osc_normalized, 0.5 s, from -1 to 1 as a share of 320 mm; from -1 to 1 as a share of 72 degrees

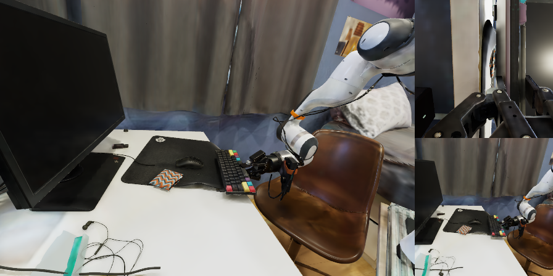R 514 17 42, 39 92 -9, 3 9 100, 28. Camera 214 593 398, 62 -70 -36, -71 -69 12

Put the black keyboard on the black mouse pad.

[-0.004, 0.003, -0.041, 0.001, 0.004, -0.001, -0.36]
